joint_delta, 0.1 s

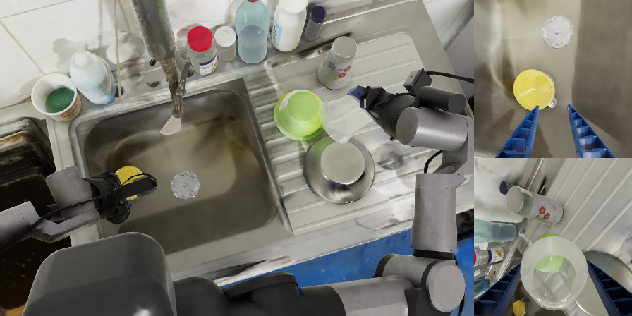R joints 3 -65 -28 -83 -79 69 -59, 382 -553 350, 55 9 -83, -64 -59 -49, 87. L joints -61 35 -82 -90 -128 -52 -83, 366 34 146, 20 -24 -95, -98 -12 -17, 39. Camera 32 -171 1433, 27 -7 -96, -25 -97 0

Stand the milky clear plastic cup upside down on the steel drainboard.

R511499507515599434482460 L500500500500500500499501
